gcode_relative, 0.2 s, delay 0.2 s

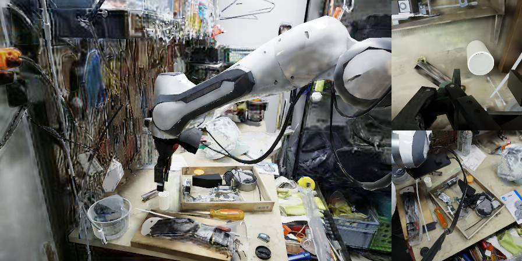R 735 23 88, 8 5 -100, -51 86 0, 56. Camera 217 524 527, 58 -74 -34, -79 -62 1

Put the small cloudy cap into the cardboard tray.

G91 G1 X-2.0 Y0.7 Z-15.9 A0.0 B-0.1 C0.2 S55.6
